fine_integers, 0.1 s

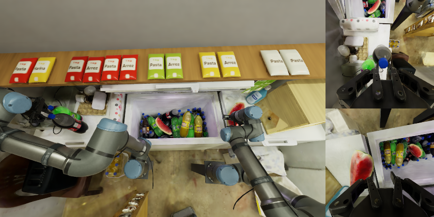R 390 -381 681, 18 -1 -98, 7 100 0, 54. L 270 800 933, 0 -1 -100, -99 -12 0, 29. Camera 64 91 1627, 38 4 -92, 6 -100 -2
38987,-38097,68064,1019,29591,-74,5393,27042,80005,93294,23476,-20786,35,2947

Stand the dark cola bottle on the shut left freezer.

38984,-38102,68061,1004,29591,-73,5361,26414,85620,91772,23831,-20481,-20,1
